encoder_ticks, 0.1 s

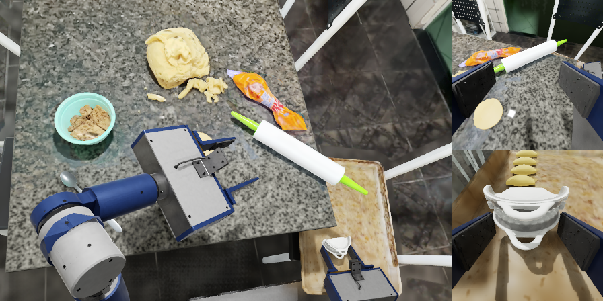R joints -123 75 53 -114 -56 46 66, 292 -230 -235, 79 -3 -61, -4 -100 0, 71. L joints -122 -106 102 -124 -38 112 24, 460 103 164, 30 -78 -55, -94 -35 -2, 73. Camera 290 222 695, 34 -18 -92, -15 -98 13
645,2896,2653,746,1410,2576,2801,71,662,846,3210,641,1613,3323,2316,73

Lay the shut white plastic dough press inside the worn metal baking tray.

648,2902,2656,764,1403,2568,2811,66,662,846,3210,641,1613,3323,2316,74
